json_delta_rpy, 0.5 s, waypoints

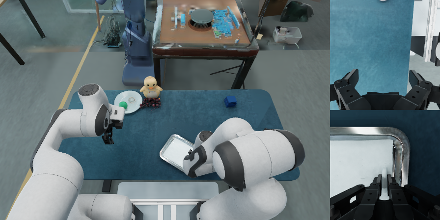R 282 -188 30, 0 0 -100, -55 -83 0, 9. L 331 246 300, -1 -2 -100, -100 2 1, 85. Camera -84 -7 1121, 55 0 -83, -1 -100 -1

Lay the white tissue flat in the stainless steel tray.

{"right": {"position": {"x": -0.4, "y": 1.4, "z": 3.5}, "rotation": {"roll": 0.0, "pitch": 0.1, "yaw": -0.5}, "grip": 0.42}}
